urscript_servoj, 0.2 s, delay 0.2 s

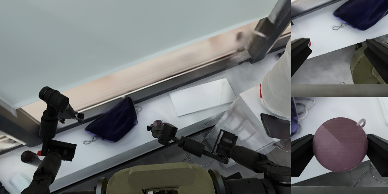R joints -61 102 28 -59 -10 67 66, 455 -49 117, 54 1 -84, 2 -100 0, 66. L joints -127 -83 110 -110 -28 140 -33, 419 417 388, 2 0 -100, -3 -100 0, 78. Camera -15 33 1518, 43 -1 -90, -7 -100 -2
servoj([-1.0705, 1.7720, 0.4813, -1.0296, -0.1681, 1.1725, 1.1432]) # right
rq_move(39) # right
servoj([-2.2128, -1.4404, 1.9268, -1.9270, -0.4803, 2.4399, -0.5716]) # left
rq_move(0) # left

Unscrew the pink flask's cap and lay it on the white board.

servoj([-1.0157, 1.7703, 0.4891, -1.1963, -0.1088, 1.3595, 1.0964]) # right
rq_move(78) # right
